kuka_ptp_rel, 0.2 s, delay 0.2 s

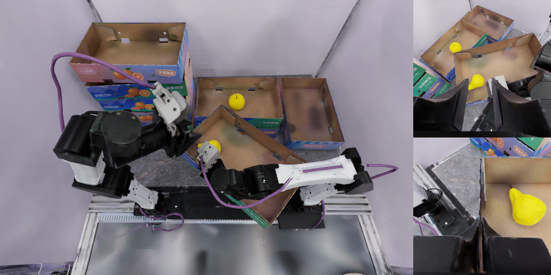R joints 93 82 73 -23 43 21, 78 93 288, 64 68 -37, 73 -68 1, 3. L joints -98 80 146 -88 -42 -9, 85 98 532, 57 -77 -29, -82 -56 -11, 36. Camera -180 47 955, 49 3 -87, -1 -100 -5

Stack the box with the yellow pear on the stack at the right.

R: PTP_REL {A1 -3.26, A2 -2.86, A3 -0.46, A4 -1.65, A5 -2.19, A6 -1.30}
R: GRIP(0.0)
L: PTP_REL {A1 9.41, A2 0.36, A3 -0.43, A4 1.27, A5 5.27, A6 1.51}
L: GRIP(35.6)
